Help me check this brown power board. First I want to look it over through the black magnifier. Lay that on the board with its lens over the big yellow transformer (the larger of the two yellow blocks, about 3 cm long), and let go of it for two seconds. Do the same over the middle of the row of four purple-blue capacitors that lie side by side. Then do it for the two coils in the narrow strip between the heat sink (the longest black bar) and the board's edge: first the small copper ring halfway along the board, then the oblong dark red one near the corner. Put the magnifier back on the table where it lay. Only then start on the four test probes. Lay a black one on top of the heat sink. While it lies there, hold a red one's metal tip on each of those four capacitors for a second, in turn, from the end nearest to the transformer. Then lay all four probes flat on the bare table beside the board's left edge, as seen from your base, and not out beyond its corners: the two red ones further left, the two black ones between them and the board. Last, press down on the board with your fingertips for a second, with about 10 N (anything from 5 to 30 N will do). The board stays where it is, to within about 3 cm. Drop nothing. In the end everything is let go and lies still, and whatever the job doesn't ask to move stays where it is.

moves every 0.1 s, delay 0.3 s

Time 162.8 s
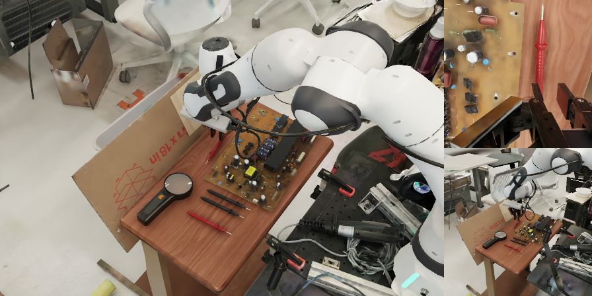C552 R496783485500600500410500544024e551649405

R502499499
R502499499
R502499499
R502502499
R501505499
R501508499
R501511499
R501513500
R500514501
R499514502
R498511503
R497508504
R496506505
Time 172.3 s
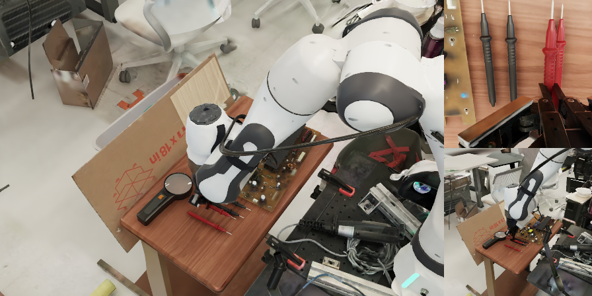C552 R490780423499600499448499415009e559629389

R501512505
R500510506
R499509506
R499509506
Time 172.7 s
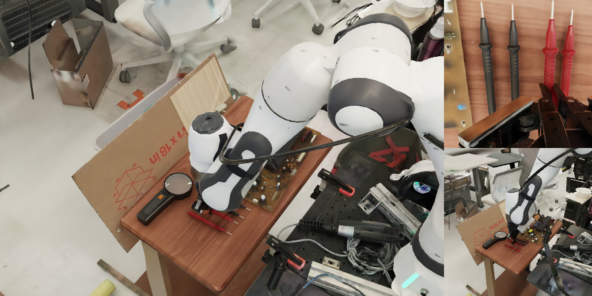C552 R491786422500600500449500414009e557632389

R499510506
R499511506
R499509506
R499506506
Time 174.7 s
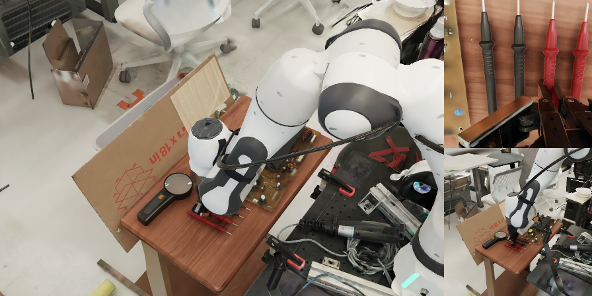C552 R491791424500600500450500414009e554636391

hold
hold
hold
hold
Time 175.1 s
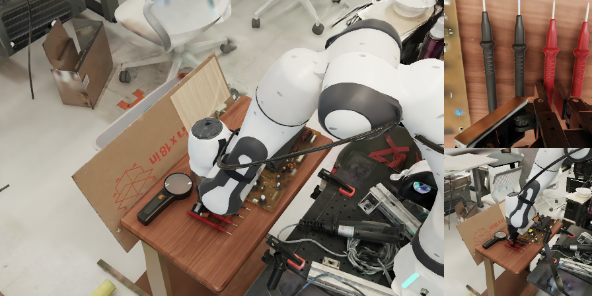C552 R491791424500600500450500414016e554636391

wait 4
R501492499
R501485499
R503467503
R506451507
R516455519
R524464529
R530478536
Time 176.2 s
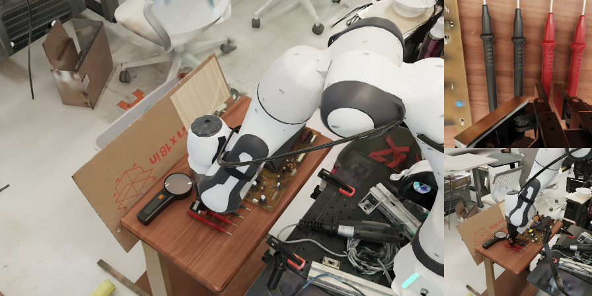C552 R489787425499600501450500413016e556634391

R533489540498499497500
R532496541498499497500
R529498540498499498500
R520498526
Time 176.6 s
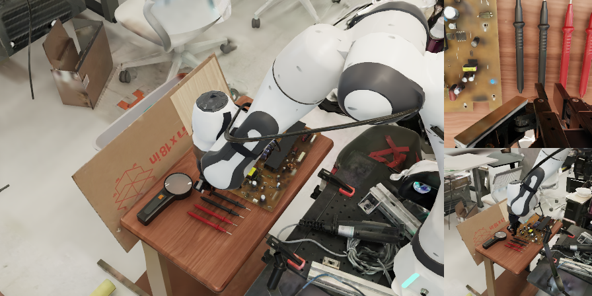C552 R493777434498600501448500414016e562628393

R517497525498498498484
R516497527498498499484
R517497534498498499486
R513497527
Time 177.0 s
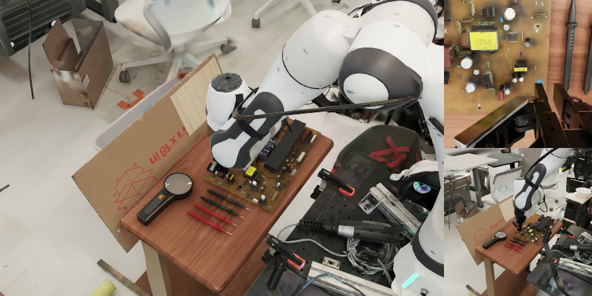C552 R501777447499600501448501415015e565627399

R514498529
R513499531
R515500536
R510501528
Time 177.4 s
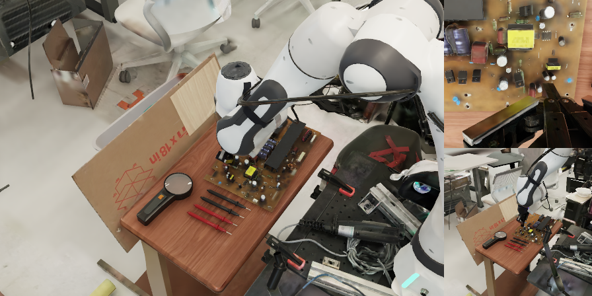C552 R506777457499600502448501414000e567628403

R511503531
R511505533
R513505538
R509506529
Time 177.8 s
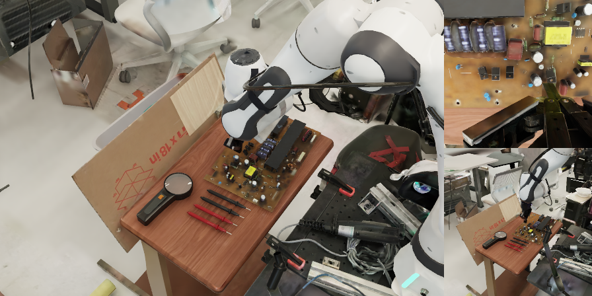C552 R511775467499600502448501414000e569628407

R510506531
R510505533
R512505538
R508505529
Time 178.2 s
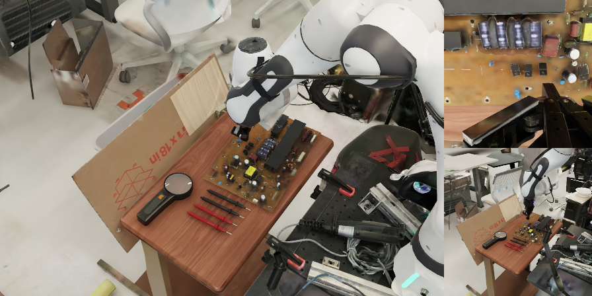C552 R516775477499600502449501414000e571629411

R509506532
R509506533
R509506536
R510513536
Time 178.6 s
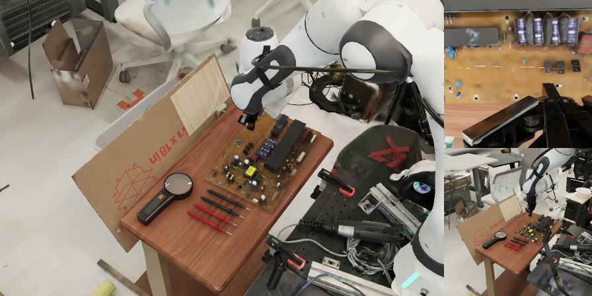C552 R521775487500600502449501414000e573632415

R508519532
R503520522
R497524512
R492525504
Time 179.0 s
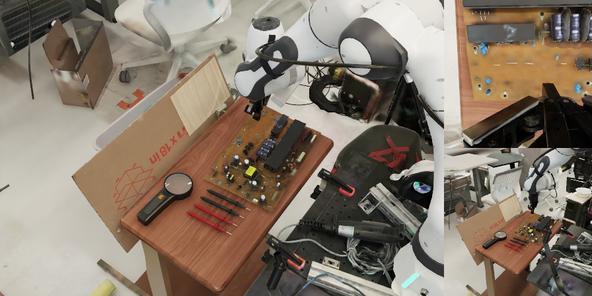C552 R526775498500600502449502414000e574634420

R490524500
R491522500
R492519501
R492517502
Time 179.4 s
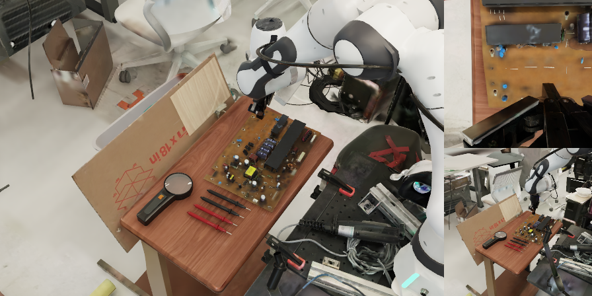C552 R529781502501600501449502414000e573639424

R492515503
R492515503
R492516503
R493514503
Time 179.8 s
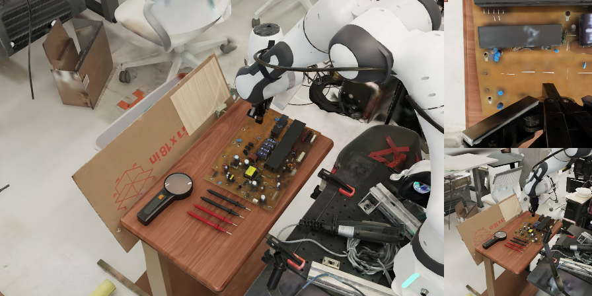C552 R528785501502600500449501414000e572642425

R493511503
R493509503
R492507503
R492506503
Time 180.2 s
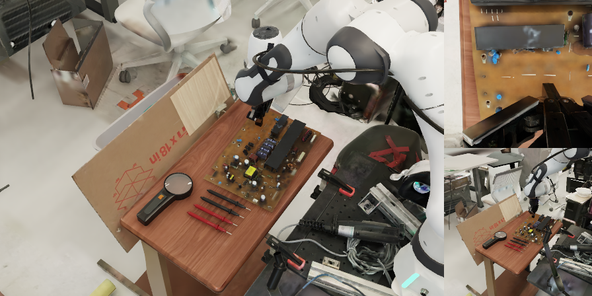C552 R528787501502600500449501414000e572644426

R494505502
R496504502
R498503501
hold
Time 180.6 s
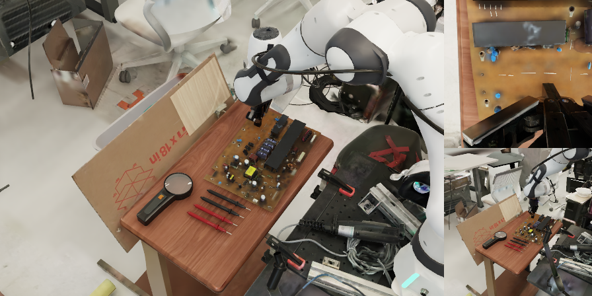C552 R527788502500600499449500414000e571645426

hold
hold
hold
hold
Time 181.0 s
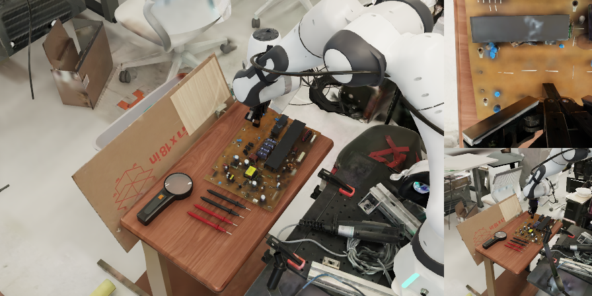C552 R526790502500600499449499414000e571646427

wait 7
R501500499
R501501499
R501503499
R501504499
R501506499
R501508499
R501509500
R501509500
R500507501
R500507501
R500507501
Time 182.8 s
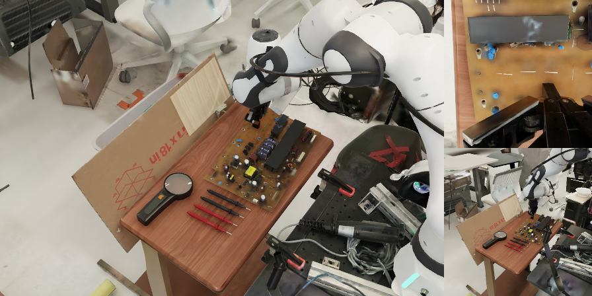C552 R526790502500600499450499414000e570646427

R500507501
R500507501
R500507501
R500507501
R500507501
R500507501
R500507501
R500507501
R500507501
R500507501
R500507501
R500507501
R500507501
R500507501
R500507501
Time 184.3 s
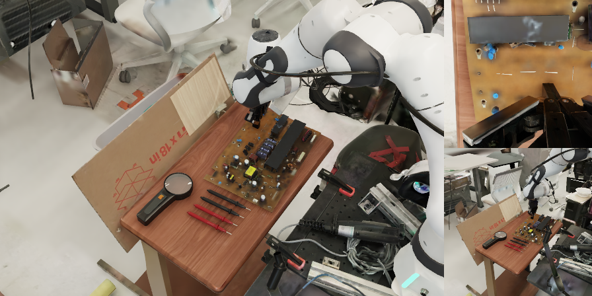C552 R526790502500600499450499414000e570646427

R500507501
R500507501
R500507501
R500507501
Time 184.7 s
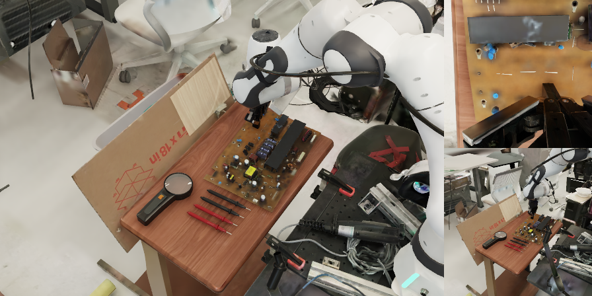C552 R526790502500600499450499414000e570646427

R500507501
R500507501
R500507501
R500500501
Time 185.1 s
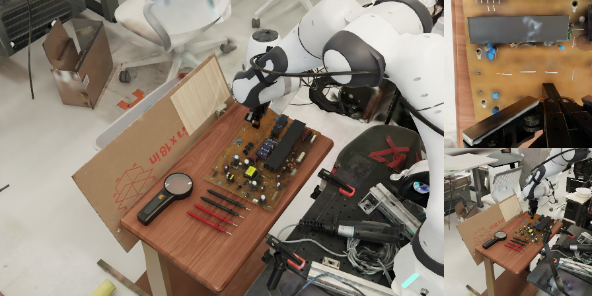C552 R526790502500600499450499414000e570646427

R500492501
R500472498
R499451496
R495436479
R494428460
R499443457498501498540
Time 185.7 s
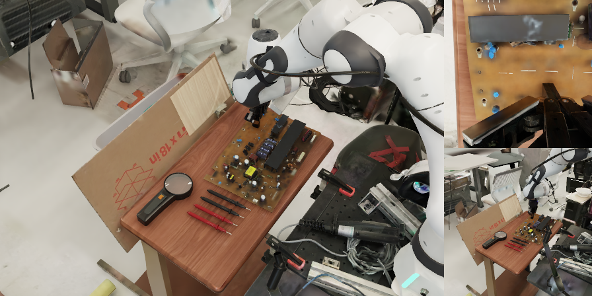C552 R526789503499600500450500414000e571645426

R501448445498501497540
R502452438498501497540
R502450430498501496540
R500445426498501496540
